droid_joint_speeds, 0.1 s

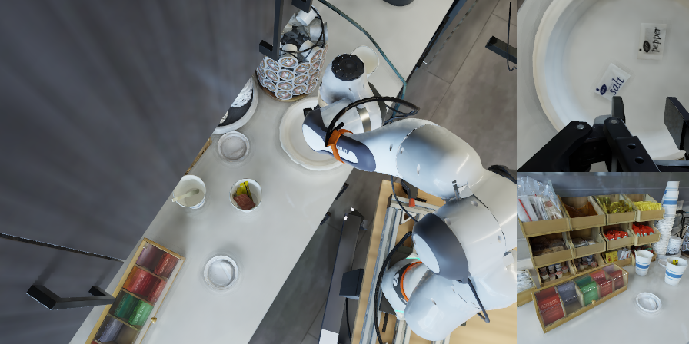R joints -22 5 -25 -137 4 142 17, 336 -366 95, 0 0 -100, 93 37 0, 37. Camera 393 120 1389, 6 -22 -97, -96 -27 0

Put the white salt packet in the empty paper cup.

[0.00, 0.16, -0.04, 0.00, 0.15, 0.14, 0.51, 0.58]
